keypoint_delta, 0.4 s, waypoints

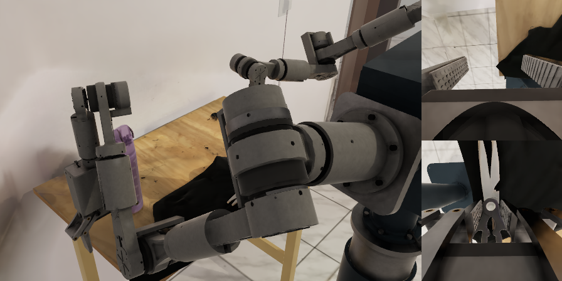R 110 707 863, 0 100 -2, -70 1 72, 32. L -218 640 603, 1 100 -1, 72 0 70, 81. Camera 750, 0 55 84, 100 0 0

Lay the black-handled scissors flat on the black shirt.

R500500501511500492490500514 L500500500500500500500500500
